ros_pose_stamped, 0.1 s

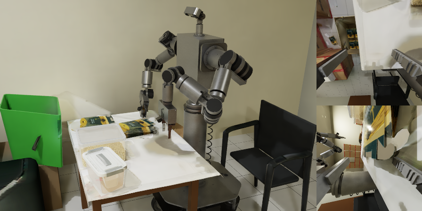R 267 -263 66, 17 95 -26, 11 -28 -95, 78. L 383 432 251, 2 -1 -100, -4 -100 1, 78. Camera 905 1739 908, -32 -88 -34, -94 34 0
right_pose: {position: {x: 0.2668, y: -0.2633, z: 0.0657}, orientation: {x: -0.793, y: 0.009, z: -0.104, w: 0.601}}
right_gripper: {position: 0.0778}
left_pose: {position: {x: 0.3833, y: 0.4325, z: 0.2515}, orientation: {x: 1.000, y: -0.020, z: 0.009, w: 0.004}}
left_gripper: {position: 0.0777}

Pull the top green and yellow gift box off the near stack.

right_pose: {position: {x: 0.2659, y: -0.2569, z: 0.0735}, orientation: {x: -0.763, y: 0.018, z: -0.092, w: 0.639}}
right_gripper: {position: 0.0775}
left_pose: {position: {x: 0.3831, y: 0.4324, z: 0.2513}, orientation: {x: 1.000, y: -0.020, z: 0.009, w: 0.004}}
left_gripper: {position: 0.0776}
